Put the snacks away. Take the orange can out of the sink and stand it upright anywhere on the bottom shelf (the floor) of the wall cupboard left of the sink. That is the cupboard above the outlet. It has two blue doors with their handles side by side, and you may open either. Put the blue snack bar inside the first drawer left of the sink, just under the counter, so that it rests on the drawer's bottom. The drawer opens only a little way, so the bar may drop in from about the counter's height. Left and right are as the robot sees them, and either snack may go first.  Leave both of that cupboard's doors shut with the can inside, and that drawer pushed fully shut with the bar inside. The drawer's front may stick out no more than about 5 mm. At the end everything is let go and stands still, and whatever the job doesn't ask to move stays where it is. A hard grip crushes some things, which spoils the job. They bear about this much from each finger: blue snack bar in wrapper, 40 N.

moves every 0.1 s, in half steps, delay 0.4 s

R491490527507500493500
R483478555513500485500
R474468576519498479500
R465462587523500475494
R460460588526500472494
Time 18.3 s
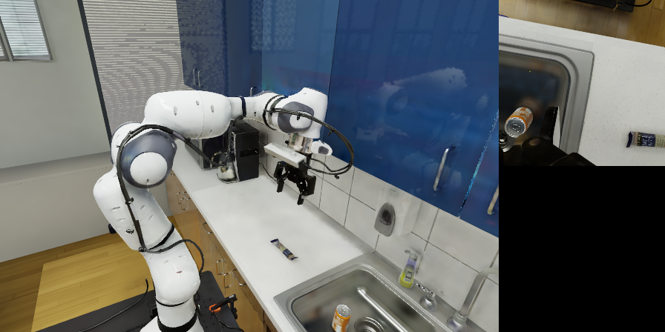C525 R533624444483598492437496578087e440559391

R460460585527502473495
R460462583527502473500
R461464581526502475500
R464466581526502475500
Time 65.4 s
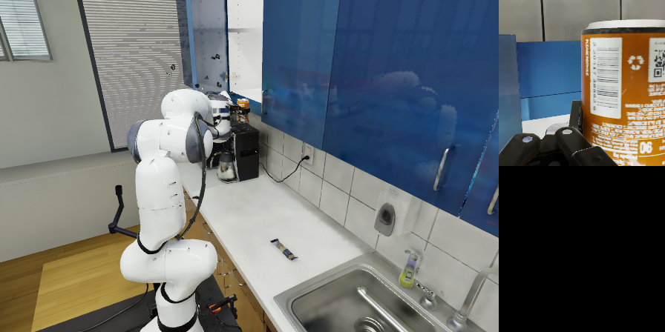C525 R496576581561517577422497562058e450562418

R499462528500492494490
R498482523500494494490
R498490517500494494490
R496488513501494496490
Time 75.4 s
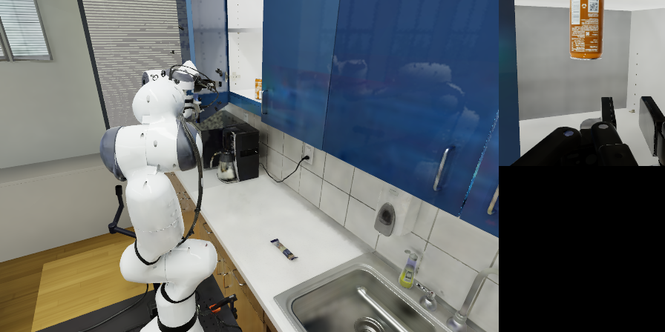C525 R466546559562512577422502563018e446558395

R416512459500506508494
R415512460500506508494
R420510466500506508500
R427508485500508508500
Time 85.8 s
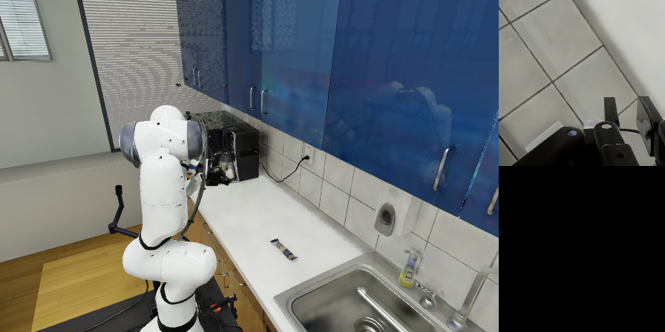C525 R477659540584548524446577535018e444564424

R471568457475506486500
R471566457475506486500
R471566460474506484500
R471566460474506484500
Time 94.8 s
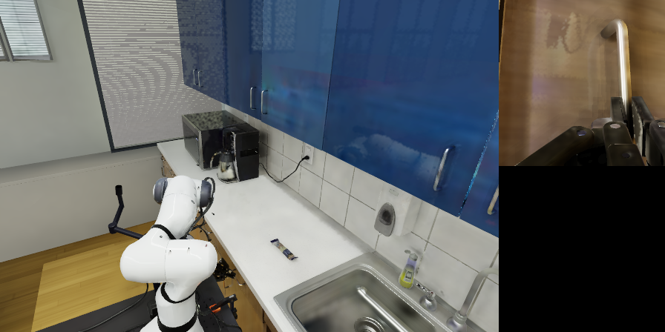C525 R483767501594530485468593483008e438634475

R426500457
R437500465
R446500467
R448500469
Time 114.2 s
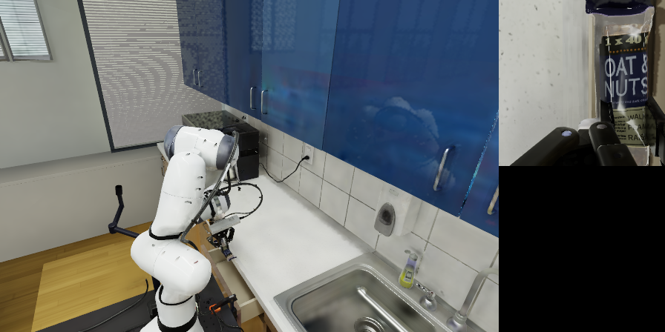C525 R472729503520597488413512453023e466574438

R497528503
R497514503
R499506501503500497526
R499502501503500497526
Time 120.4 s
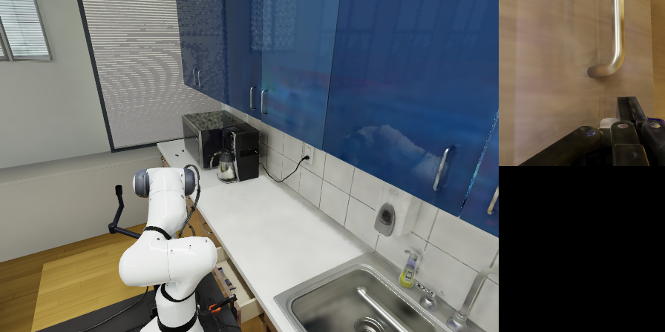C525 R450770502582556495445578471000e425621471

R600506556513498480500
R596506555512496481500
R576506542509496484500
R564506537508496488500
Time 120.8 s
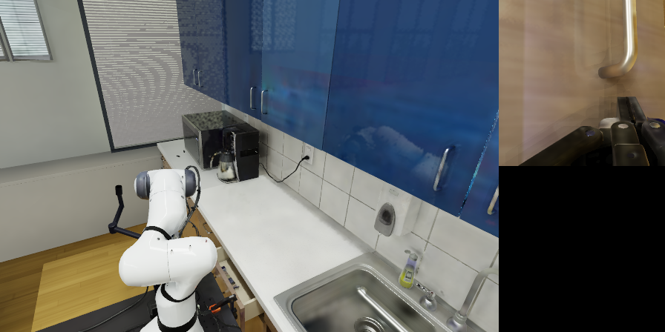C525 R457769505585552495448581473000e426623471

R554506533505498491500
R548504530505498494500
R545504530504498496500
R542504528504496496500
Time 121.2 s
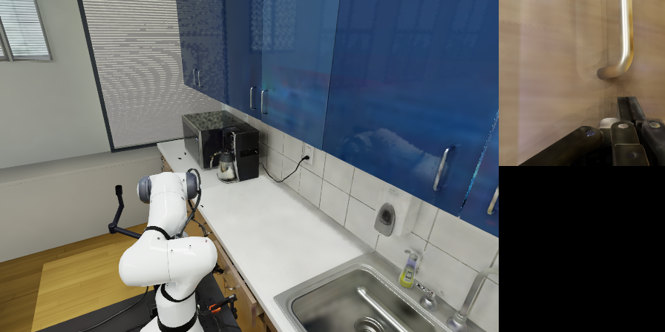C525 R468770511589546497454586476000e427627472

R541504526
R538504526
R537504525
R537504525
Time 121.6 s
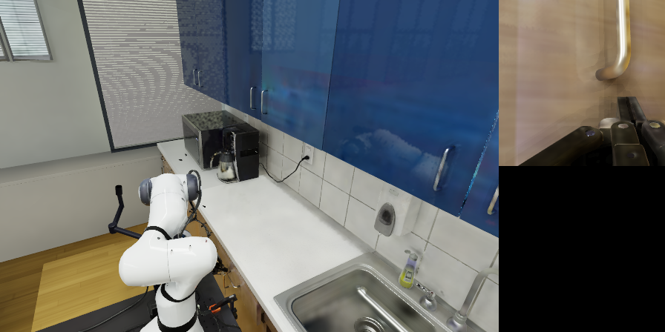C525 R474770514590543498457588478000e428629473

R535504524
R529504521
R524504519
R521504516
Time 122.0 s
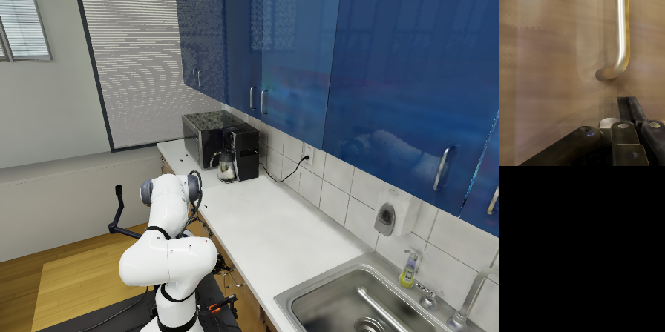C525 R477770515591542498459589479000e429630473

R519504515
R516504515
R512504511
R506504508
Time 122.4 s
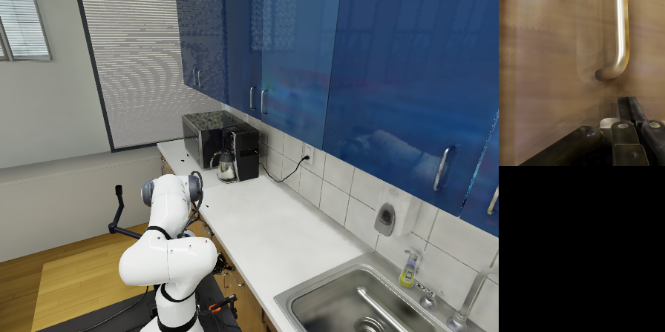C525 R478770516591542498459589479000e429631474

R506502508
R506502508
R506502508
R506502508
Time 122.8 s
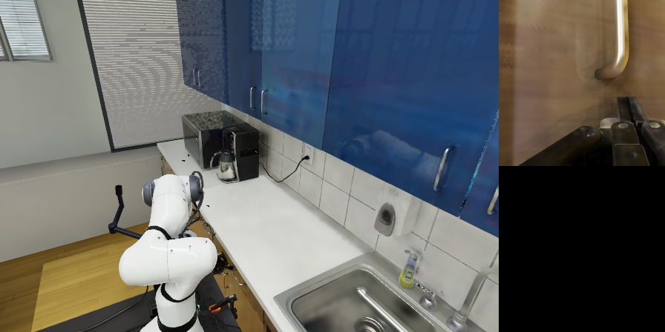C525 R480770517591542499459589479000e430631474

R506502508
R506502508
R506502508
R506502508
R506502508
R479488508499500501514
R452474508
R431460508
R412434501500500500514
R399414486499502499512
R390390473497504500540
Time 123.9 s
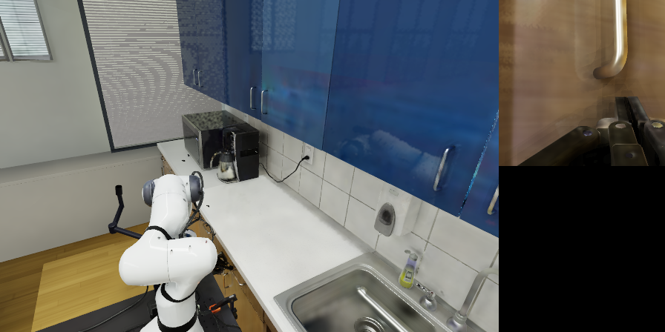C525 R480770517591542499459589479003e430631474

R388370460496504499540
R417394457496504499540
R434406454494504500540
R448420453494504500540
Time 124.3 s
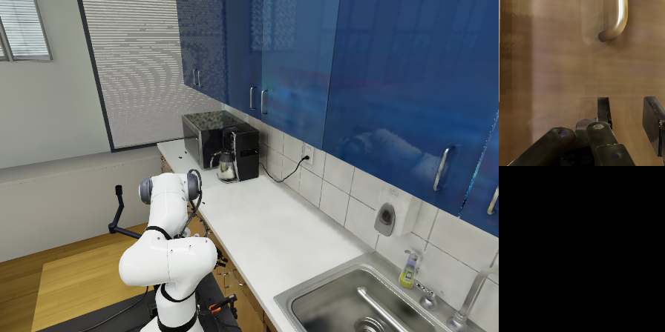C525 R470764522590543502459589480026e427627472

R464442454493504499534
R472458456493504499525
R480470457494504500516
R484478458494504500508
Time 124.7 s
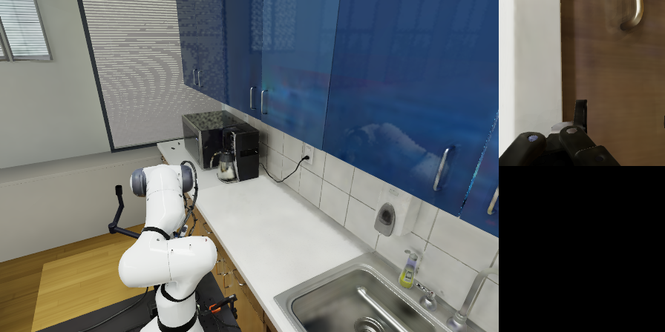C525 R458752523591542503459589480053e423618469

R482480460496504499500
R483482463496504499500
R483482468
R488484481
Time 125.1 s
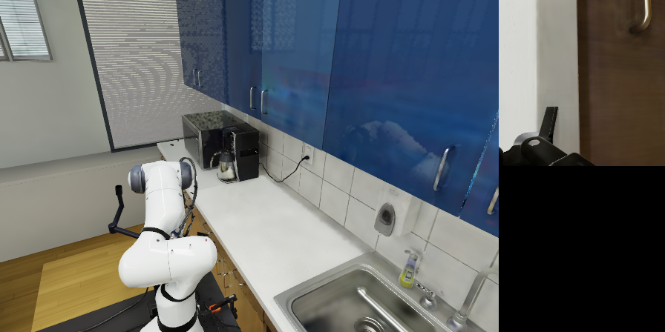C525 R456747522590543502459589480087e423613468

R494490489
R500496497
R504502501
R503504503
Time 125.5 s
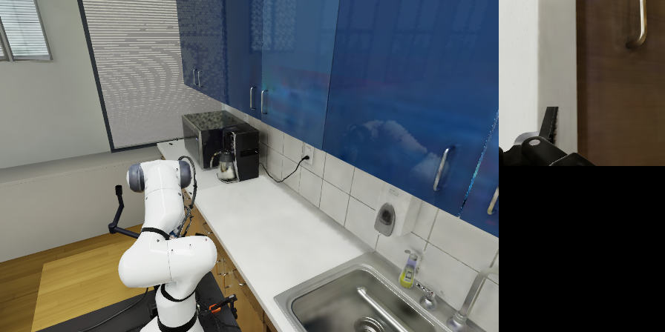C525 R454746517591542500459589479087e422612467

R503506503
R503506503
R503506503
R503506503
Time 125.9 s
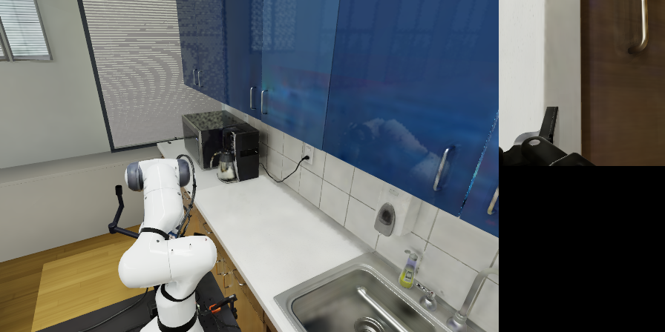C525 R453744516591542500459589478087e422610466

R502506504
R500506503
R500506503
R499506504
R499506504
R499506504
R499504504
R499504504
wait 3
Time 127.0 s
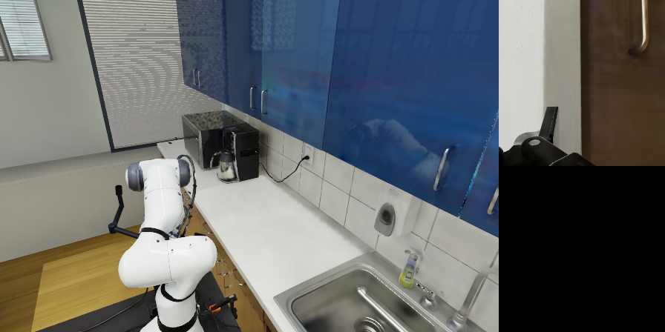C525 R454744516591542500459589478087e422610466

hold
hold
hold
hold
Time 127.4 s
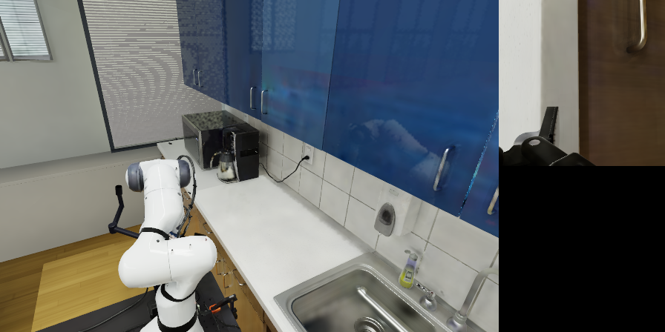C525 R454745517591542500459589479087e422611467

done
